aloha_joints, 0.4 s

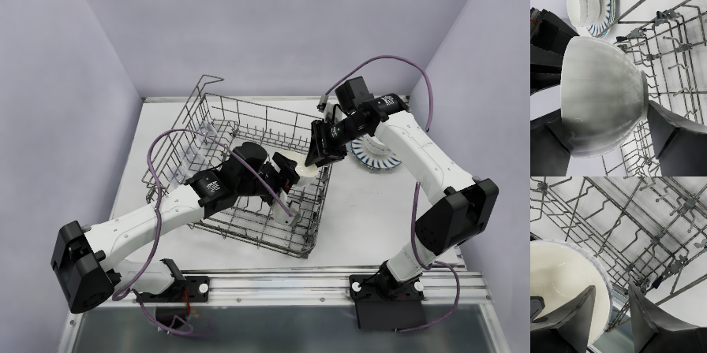R joints 22 97 95 -65 -27 17, 301 -92 225, 15 55 -82, 22 -83 -52, 36. L joints -51 75 59 -18 17 84, 247 -21 240, 27 -81 -52, -45 37 -81, 63. Camera -111 43 856, 50 0 -87, -1 -100 0
[-0.885, 1.305, 1.035, -0.309, 0.302, 1.462, 0.71, 0.377, 1.693, 1.658, -1.127, -0.468, 0.301, 0.41]

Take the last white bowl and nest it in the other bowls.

[-0.885, 1.305, 1.035, -0.309, 0.302, 1.461, 0.27, 0.404, 1.638, 1.590, -1.068, -0.423, 0.344, 0.40]
